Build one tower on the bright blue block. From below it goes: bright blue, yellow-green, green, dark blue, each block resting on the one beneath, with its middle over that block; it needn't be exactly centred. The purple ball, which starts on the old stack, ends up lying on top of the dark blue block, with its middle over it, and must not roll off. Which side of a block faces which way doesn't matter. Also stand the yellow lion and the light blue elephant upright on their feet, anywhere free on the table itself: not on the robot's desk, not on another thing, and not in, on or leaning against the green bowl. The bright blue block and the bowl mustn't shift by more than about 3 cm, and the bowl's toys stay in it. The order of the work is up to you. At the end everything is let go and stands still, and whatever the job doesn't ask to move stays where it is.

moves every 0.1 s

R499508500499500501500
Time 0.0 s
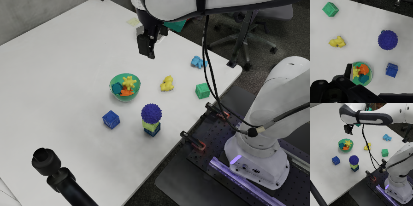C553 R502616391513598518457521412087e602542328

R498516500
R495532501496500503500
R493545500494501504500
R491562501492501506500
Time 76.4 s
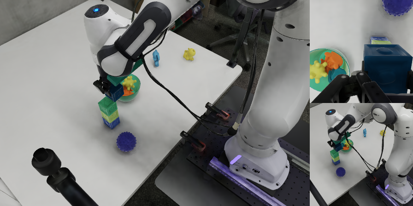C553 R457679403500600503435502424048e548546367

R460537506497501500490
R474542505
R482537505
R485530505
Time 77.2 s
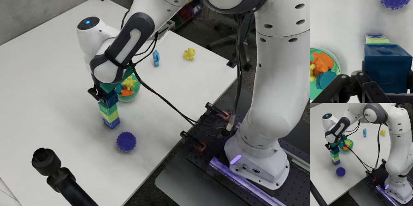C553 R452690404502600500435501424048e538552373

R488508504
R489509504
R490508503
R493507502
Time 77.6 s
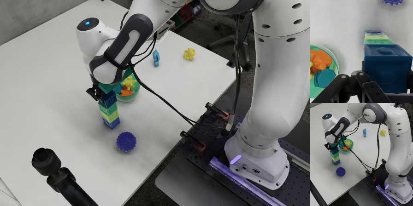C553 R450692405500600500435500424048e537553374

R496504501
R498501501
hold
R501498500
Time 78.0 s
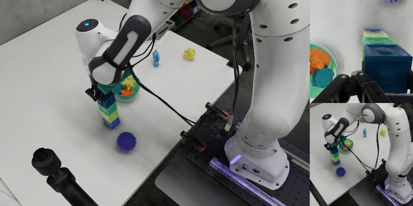C553 R448693405500600500435500424048e536555375

R501498499
R502499499
R502499499
R502499499
R502499499
R502499499
R502499499
R502499499500500499539
R502499500500500499539
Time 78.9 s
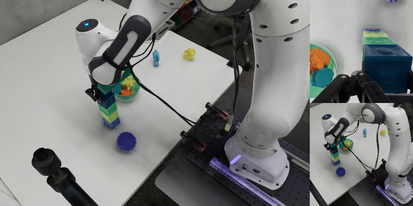C553 R448693405500600500435500424048e536555375

R502499500500500500539
R502499500500500500532
R502499500500500500523
R502499500500500500513
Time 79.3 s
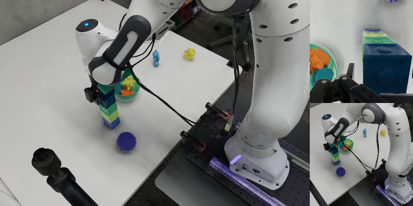C553 R448693405500600500435500424085e536554375

R502499500
R502499500
R502499500
hold
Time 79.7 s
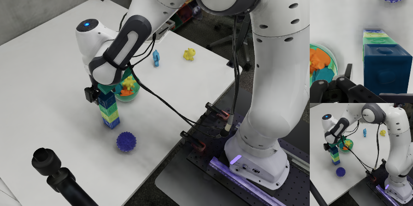C553 R449693405500600500435500424087e537554375

hold
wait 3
R499492500
R499484500
R501468498
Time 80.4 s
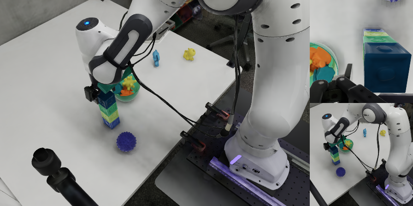C553 R448691405499600501435500424087e538553374

R503455495
R517464473498501499500
R530479451
R542504435498502499500
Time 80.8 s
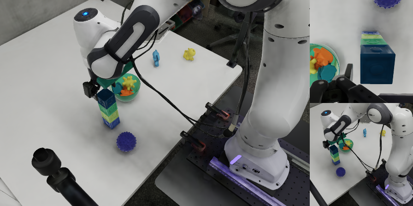C553 R452681399500600501434501425087e544548369

R548522429498503499500
R544534434499503500500
R539539441499503501500
R528541458
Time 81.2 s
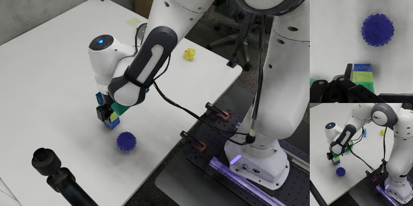C553 R465691380502600500433501426087e546545363

R518543472
R507541486
R499541494
R494535498
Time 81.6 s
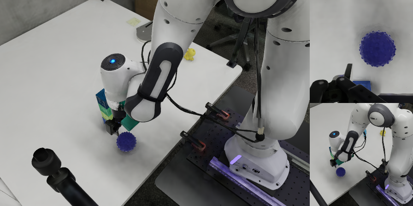C553 R471701374501600501432501426087e543547364

R492529500
R490520500
R488512500
R488508500
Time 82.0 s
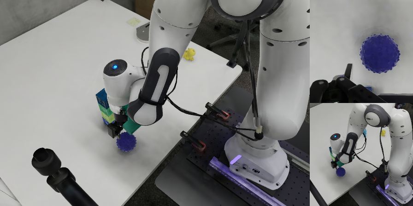C553 R471706374501600500432501427087e539550365

R488506500
R489506500
R489506500
R491506500
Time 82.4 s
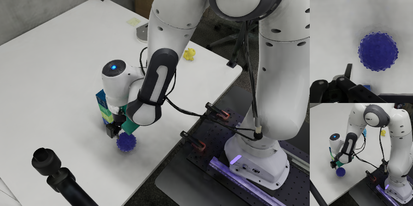C553 R470706374500600500432501427087e538550366

R494505500
R497503500
hold
hold
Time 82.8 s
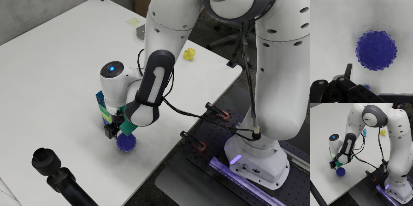C553 R468708374500600500432500427087e536552366

hold
R501498500
R501498500
R501498500
R501498500
R501498500
R501498500
R501498500
R501506500
R500514500
R500529500
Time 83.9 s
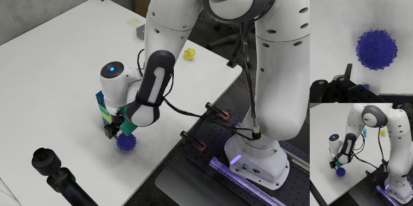C553 R468709375500600501432500427087e535552367

R500543499
R500549499
R498550499
R496545500
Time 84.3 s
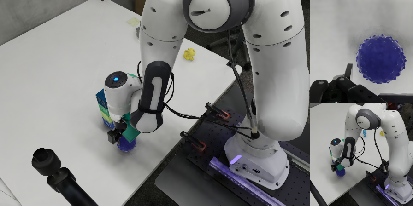C553 R469719374500600500432500427087e528558368

R495540501
R495536501
R495533501
R496530501
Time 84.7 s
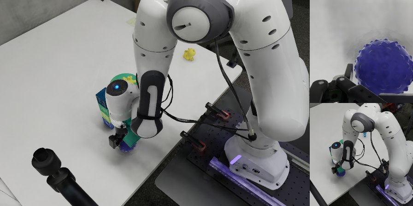C553 R469728374500600500432500427087e522565369

R496526501
R497520501
R497514501
R498510501
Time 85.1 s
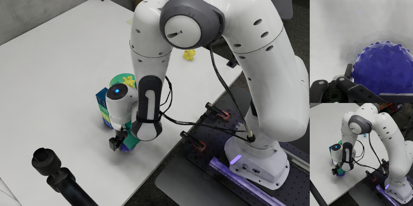C553 R469732374500600500432500427087e519568369

R498507501
R499507501
R499506500
R499505500
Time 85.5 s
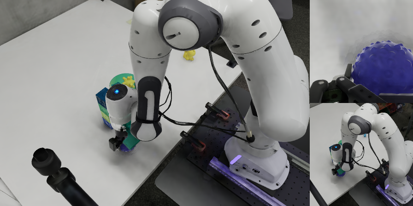C553 R468733374500600500432500427087e518569369

R500503500
hold
hold
hold
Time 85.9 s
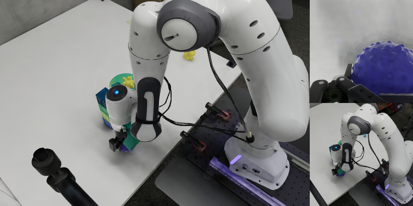C553 R468734374500600500432500427087e518570369

hold
R500499500500500500460
R500499500500500500460
R500499500500500500460
